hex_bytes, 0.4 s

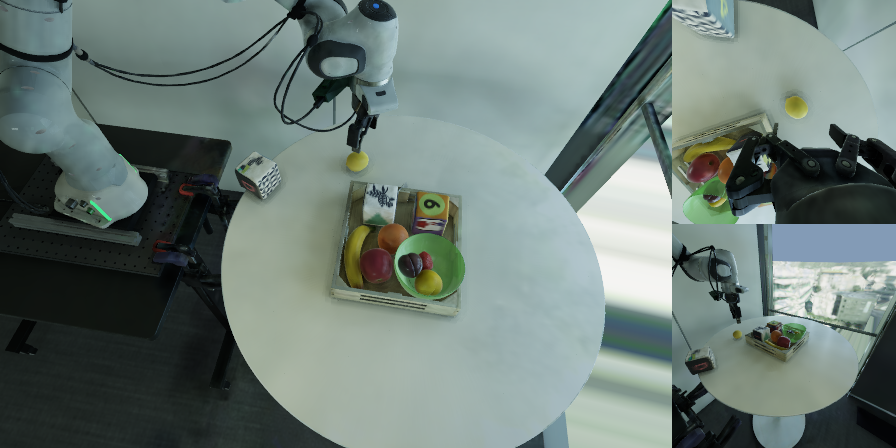R 76 758 706, -1 100 3, 47 -2 88, 88. Camera 874, 1 86 52, 100 -1 0

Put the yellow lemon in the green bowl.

84683D804802803800004
